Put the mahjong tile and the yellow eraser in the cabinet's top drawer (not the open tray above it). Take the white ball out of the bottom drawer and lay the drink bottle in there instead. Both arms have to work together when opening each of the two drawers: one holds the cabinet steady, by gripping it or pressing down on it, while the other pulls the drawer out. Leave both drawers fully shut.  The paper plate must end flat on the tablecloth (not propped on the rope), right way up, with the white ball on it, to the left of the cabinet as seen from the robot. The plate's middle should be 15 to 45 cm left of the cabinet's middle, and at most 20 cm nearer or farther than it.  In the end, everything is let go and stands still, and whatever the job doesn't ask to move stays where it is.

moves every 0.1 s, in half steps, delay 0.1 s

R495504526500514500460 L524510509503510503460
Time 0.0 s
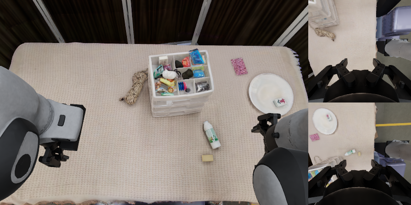C569 R570638271501600501494501400085e563555153 L446642276501600497493497400085e438554161

R487508550498528499460 L549522518507522506460
R482512570496532499460 L564532525508526509460
R484512568496532499460 L555530525508524509460
R486506563499532498460 L551524525508524509469
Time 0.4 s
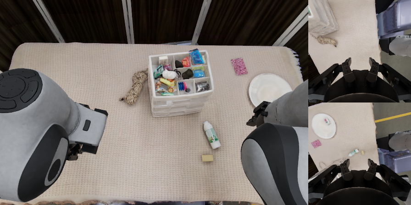C569 R568640281502600500474500403059e562551164 L456646280497600502477501403055e438553164

R485506558499532498466 L554524522508524509479
R482508561498532499475 L558528523508524507490
R485510564498532499484 L553528526508524507500
R485510564498532499493 L553528524508524509500
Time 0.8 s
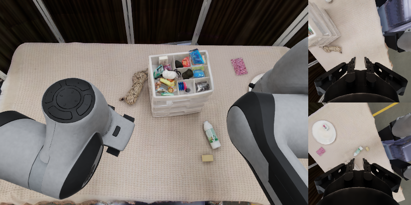C569 R565642294503600498451500413024e561547179 L468651284492599509459505409030e439550170

R484510562499532498500 L555528525508524509500
R486508563499532498500 L559526526508524507500
R488508563499532498500 L555524526508524507500
R486508563496532499500 L555526525508524509500
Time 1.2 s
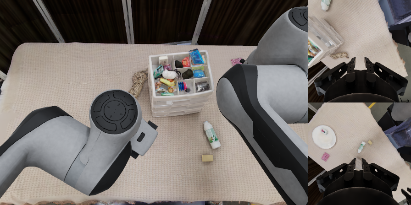C569 R561644307503600497431500428020e562547193 L480657289489598517442507419030e442548179

R486510561496532499500 L557526525508524509500
R486508563497532497500 L559526526510524509500
R486508563497532497500 L557526527510524507500
R484508562497532497500 L555526525508524507500
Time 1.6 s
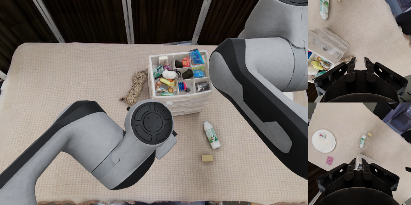C569 R558646319502600494415499447020e564549208 L492662293487596525427508432030e446547189

R486508563498532499500 L555526526508522507500
R486510561498532499500 L557526527508522509500
R486510561497532497500 L557526527508524509500
R486508563497530497500 L557526527508524507500
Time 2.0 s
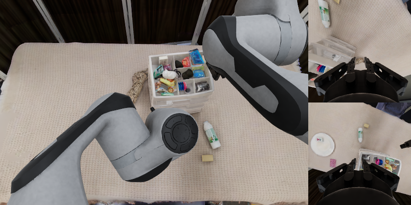C569 R555649332501600493405499470020e566554221 L504668298487594533415507447030e450547200

R483508564499530498500 L557526527508524507500
R493504538498518499500 L557526525508524507500
R499500510 L559526526508524507500
R501496496 L534514518507512504500
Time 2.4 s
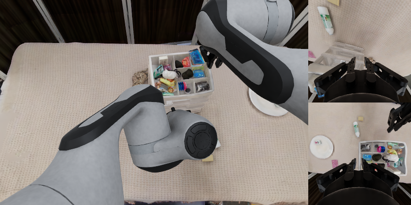C569 R553650342501600491401499486020e566559231 L516673302489591540407505465030e454550211

L529514515505510504500
L531512515505516506500
L540518514505516504500
L522514511503506503500
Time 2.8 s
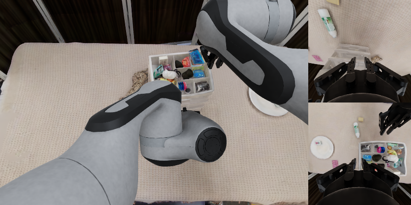C569 R553650341501600491401500486020e566559231 L523676305491589545403503475030e456552218

L514506510503504503500
L518504509503508503500
L522510509501508502500
L514512508501506502500
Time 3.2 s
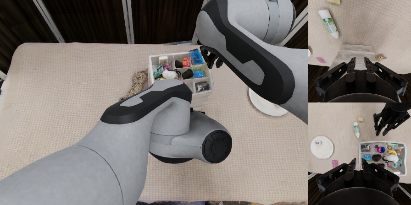C569 R553650341501600491401500486020e566559231 L527677307492588547402501480030e457553222

L512506510502506501500
L513506506502506501500
L515508506502504501500
L515508506502504501500
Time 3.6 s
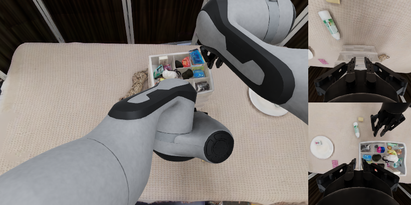C569 R553650341501600491401500486020e566559231 L530679308493587548401500485030e458555225

L508504507
hold
hold
hold
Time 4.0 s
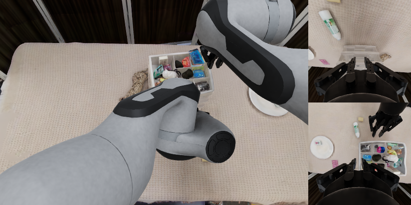C569 R553650342501600491401499486020e566559231 L531679308493587549401500486030e459556227

hold
R498520499 L498508522
R499540498500504500500 L494514542500502500500
R499550498 L494514542
R501544496 L497508526
R501524498 L500498515
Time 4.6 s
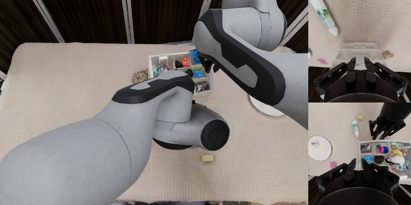C569 R552658341500600491401499488020e566560233 L530682315494587549401500487030e459558231

R501518498 L501498517
R500510500501500498480 L498502514
R501506498501500498480 L498504506
R502502499501500498484 L500500500500502500540
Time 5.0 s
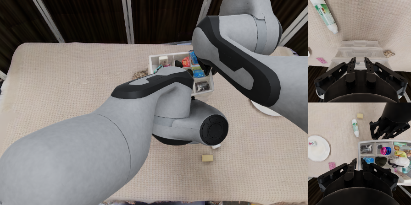C569 R552661341500600491401499488012e566560233 L530682318494587549401500487030e459558233

R501500498500500500493 L500500500500502500540
R501500498500500500495 L500500500500500500540
R499500498500500500495 L499500504500500500540
R499500498500500500495 L498498506502500501533
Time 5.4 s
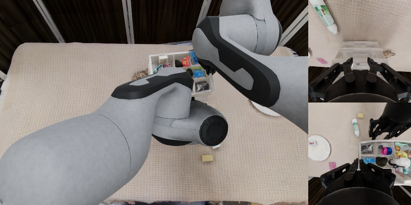C569 R553661341501600491401500488005e566560233 L530682318494587549401500488052e459558233

L498498506502500501533
L502500494502500501533
L503500484500500500533
L503500468500500500533
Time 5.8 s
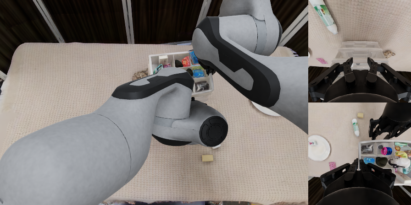C569 R553661341501600491401500488005e566560233 L530682317494587550401500488052e459558232

L505502454500500500533
L509502440500500500533
L510502438500500500533
L508502436500500500533
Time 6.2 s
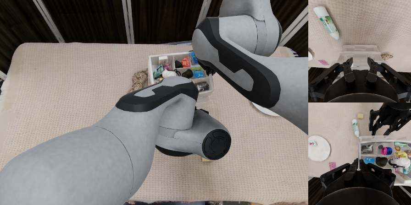C569 R553661341501600491401500488005e566560233 L531682309494586550401500487052e460556228

L508502436500500500533
L508502436498500499533
L509502442498500499533
L505502460498500499533
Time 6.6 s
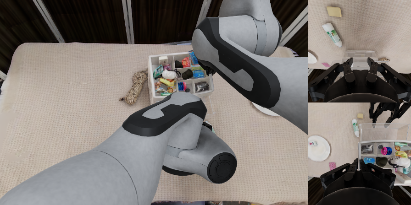C569 R553661341501600491401500488005e566560233 L532682298494586550401500487052e460554223

L506502466500500500533
L505502468500500500533
L506502464500500500533
L505502468498500499533
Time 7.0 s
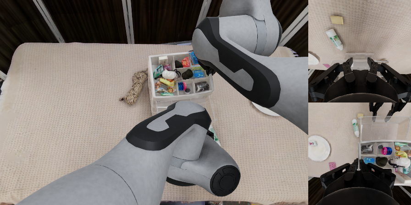C569 R553661341501600491401500488005e566560233 L533682292494586550401500487052e460553220

L503502482498500499533
L503502484498500499533
L502502480498502499533
L503502474500502500533
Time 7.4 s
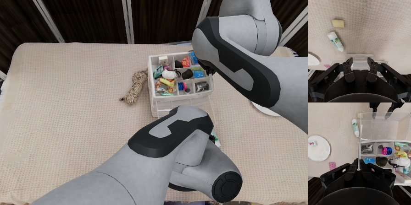C569 R553661341501600491401500488005e566560233 L533682290494586550401500487052e460553218

L503502474500500500533
L504502478500500500533
L502502486498500499533
L501502490498502499533
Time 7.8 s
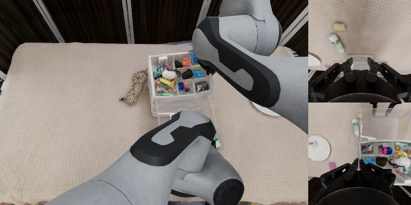C569 R553661341501600491401500488005e566560233 L534682287493586550401500487052e460552217

L500502492498502499533
L500502492498502499533
L500502492498502499533
L500502492500500500533
L502502494499500502533
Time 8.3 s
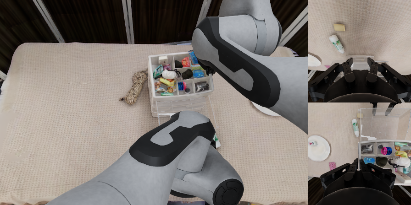C569 R553661341501600491401500488005e566560233 L534682286494587550401500487052e460552217

L501502496499500502533
L501500498500500500533
L501500498500500500533
L501500498500500500533
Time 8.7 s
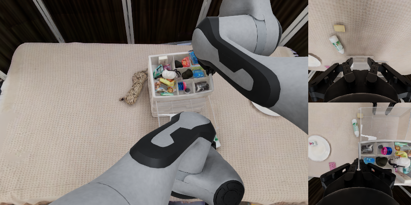C569 R553661341501600491401500488005e566560233 L534682286494587550401500487052e460552216

L501500498500500500496
hold
hold
hold
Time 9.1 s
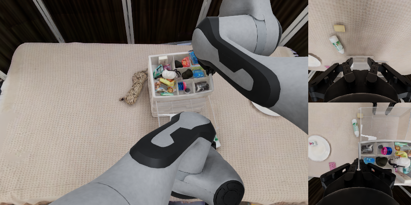C569 R553661341501600491401500488005e566560233 L534682286494587550401500487052e460552216

hold
hold
R501500498500500500515 L497500503
R501500498500500500515
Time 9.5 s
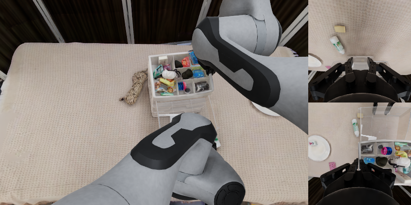C569 R552661341501600491401500488006e566560233 L534682285494587550401500488048e460552216

R502470501500500500514 L500500487500500500494
R506440502499498498505 L505500470500500500494
R505436504 L503500468
R528468498 L511504470496500501500
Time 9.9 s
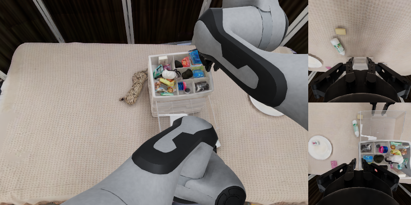C569 R552653342501600492401500488020e566559231 L535683282494587549401500488042e460552215

R554500495 L517510472488500499500
R573506494 L534524475478504498524
R569502493 L546530484471506498524
R561508491 L552536492467504499520
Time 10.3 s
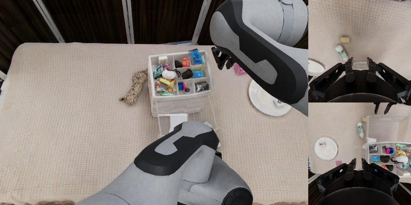C569 R563651341501600491401500488020e568558230 L540686276496592540401500489050e462553217

R563514491 L550534492467504499511
R565520492499498502539 L550530487467504499500
R563522491500498500539 L550530485468504497500
R560528493502498501535 L549532489468504497500
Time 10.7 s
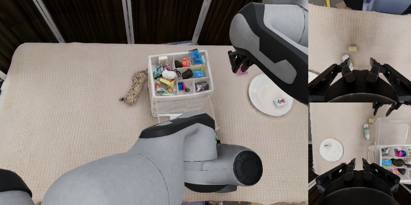C569 R576654339501600491401500488028e571558229 L551693273499599517400500492066e466559230

R558532494502496501527 L547532489469506499500
R558536494502496501519 L529516494481504501500
R556538495502496501510 L511500499
R554538495 L496494499
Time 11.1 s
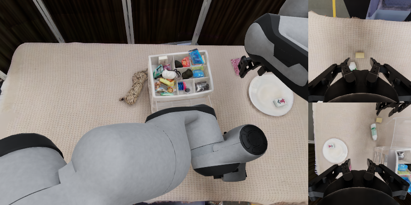C569 R589660338500600493401499486058e574559230 L558698272500600499400500495066e468567241

R554538495500496500500 L497498497
R556538495502494501500
R556540495
R556540493502496501500
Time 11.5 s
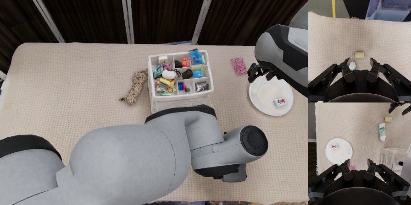C569 R600668337500600494401499483059e577560232 L558698272500600500400500495066e468566240

R556538495
R554538495502496501500
R554538493502494501500
R554538495
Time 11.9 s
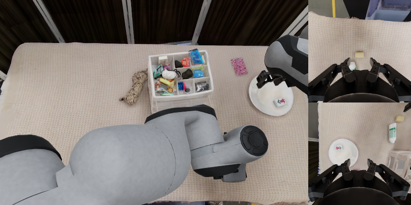C569 R611676336500600496402499481059e581563234 L558698271500600500400500495066e468566240

R556538495500496500500
R555538497502494501500
R556538495
R556538493502496501500
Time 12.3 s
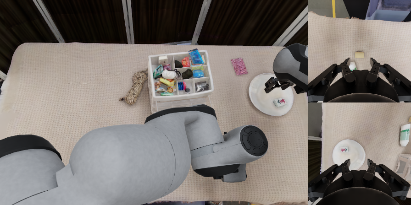C569 R623684335500600497402500478059e586566237 L558698271500600500400500495066e468566240

R556538495
R549534498502496501500
R542530498
R534522497
